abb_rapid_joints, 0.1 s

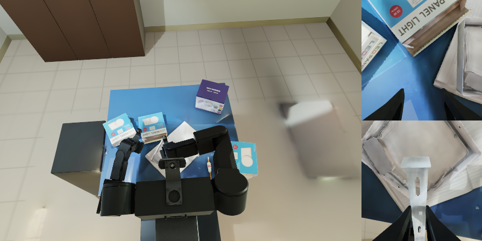R joints -57 7 99 -104 -92 -84 49, 305 25 124, 6 2 -100, 27 -96 0, 18. L joints 6 -22 -9 102 26 -14 -78, 397 216 125, 38 -20 -90, -46 -89 0, 45. Camera -139 -20 1330, 50 -3 -87, -7 -100 -1
T_ROB_R: MoveAbsJ [-57.1,7.1,99.2,-104.5,-92.3,-83.9,49.0], vmax, fine, tool0;
T_ROB_R: g_MoveTo 17.8;
T_ROB_L: MoveAbsJ [6.2,-21.6,-9.2,101.5,26.3,-13.8,-78.5], vmax, fine, tool0;
T_ROB_L: g_MoveTo 44.9;

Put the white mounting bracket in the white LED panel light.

T_ROB_R: MoveAbsJ [-59.0,5.7,99.9,-96.7,-94.4,-77.5,53.0], vmax, fine, tool0;
T_ROB_R: g_MoveTo 10.4;
T_ROB_L: g_MoveTo 45.8;
